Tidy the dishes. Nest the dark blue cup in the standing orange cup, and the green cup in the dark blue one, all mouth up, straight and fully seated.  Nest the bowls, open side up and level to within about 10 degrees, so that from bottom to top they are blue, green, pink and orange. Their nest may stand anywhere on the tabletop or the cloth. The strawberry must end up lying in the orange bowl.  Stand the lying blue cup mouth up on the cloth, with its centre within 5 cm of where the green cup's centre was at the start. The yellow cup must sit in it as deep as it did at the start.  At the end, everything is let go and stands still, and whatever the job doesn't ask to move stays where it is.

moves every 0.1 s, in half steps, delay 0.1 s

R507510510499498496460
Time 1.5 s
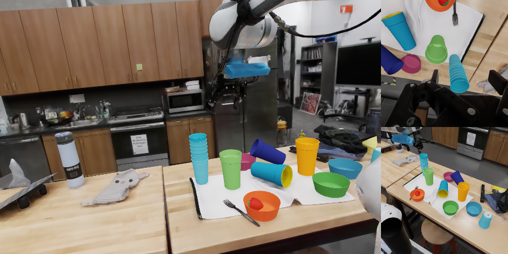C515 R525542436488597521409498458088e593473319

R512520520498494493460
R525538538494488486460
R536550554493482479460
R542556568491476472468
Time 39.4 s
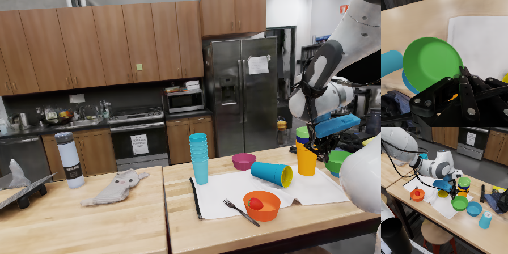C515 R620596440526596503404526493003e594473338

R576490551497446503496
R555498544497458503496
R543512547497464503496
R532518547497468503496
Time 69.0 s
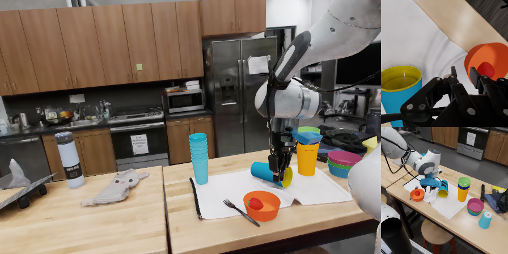C515 R566604423485598487430480432031e592472335

R473500496493496502500
R474500495493496502500
R473498496493496502500
R473498496493496502500
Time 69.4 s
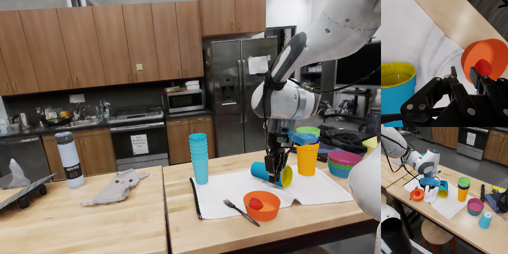C515 R563604423484598486431478431031e591472337

R477498495493498502500
R483498495493498502500
R489498495493498502500
R491496495494498500500
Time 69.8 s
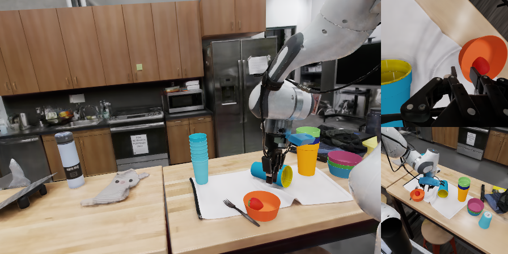C515 R561604423483597485431478431031e590473337

R493496496
R493496496
R494496497
hold
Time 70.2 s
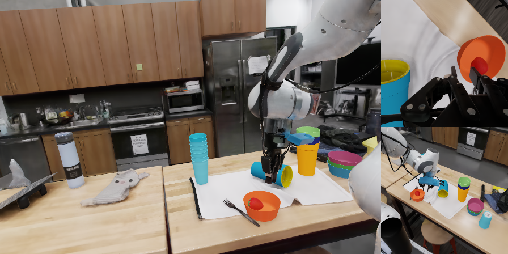C515 R560604423483597484432476431031e590473338

hold
hold
hold
R503500500
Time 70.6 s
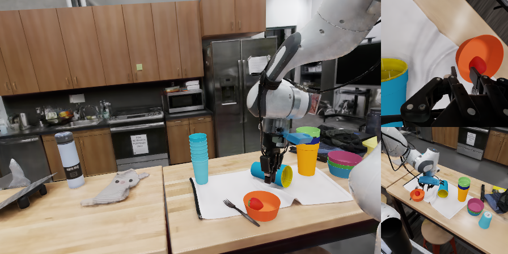C515 R560604423483597482432476430031e590473338

hold
hold
hold
hold
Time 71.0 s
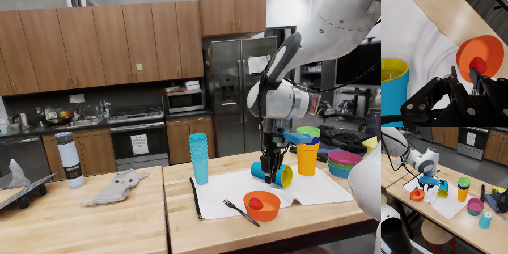C515 R560604423483597482432476431031e590473339

R499514496
R496528493
R494544492
R493556490
R493560493
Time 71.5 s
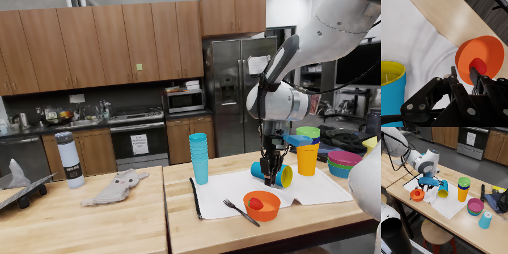C515 R559606422483597481432474431031e589473340

R493556493
R494548494
R496538496
R496528499506498500468
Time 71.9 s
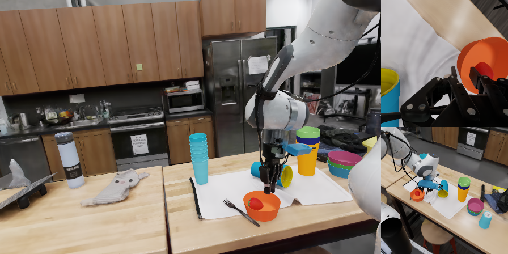C515 R558613421483597480431474432031e588474345

R497518500507498501468
R497512500507498501472
R497510500507498501482
R499510499506498500492
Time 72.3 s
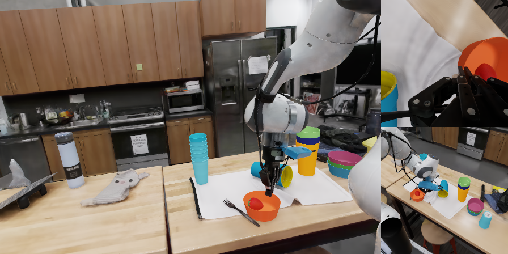C515 R558615420483596480431474432005e587474347

R499508499506498500500
R500494494506498500500
R503478489
R508450486
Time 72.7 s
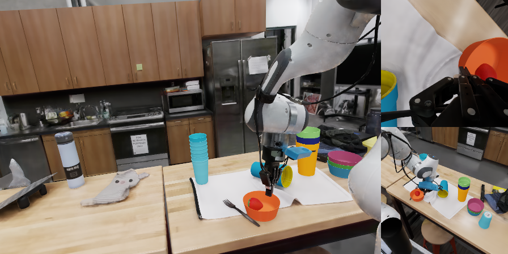C515 R558615421483597481431474432003e588474346

R515422484
R535408489503502500496
R556404493
R579416498500506497496
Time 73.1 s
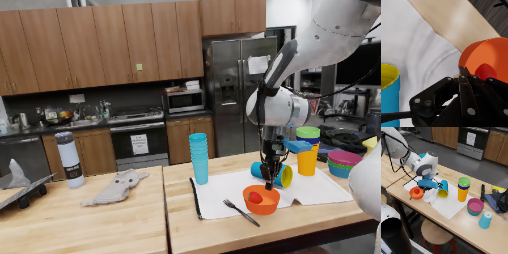C515 R559608421481597483432475431003e589473340

R592428505499506496496
R598440508497506494496
R599448512497506494496
R601454516497504497496
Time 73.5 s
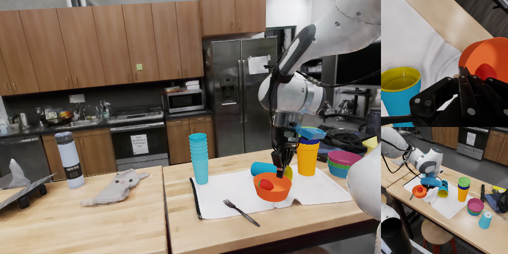C515 R570599422481597485429475434003e593472332

R602458518497504497496
R604462519
R604464519496502496496
R602468521496502496496
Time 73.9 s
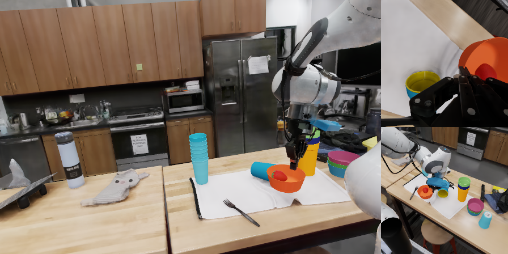C515 R583594426480597486427475436003e594472331

R602472523496502496496
R604476525496504496496
R605480526493504496496
R607482528493502496496
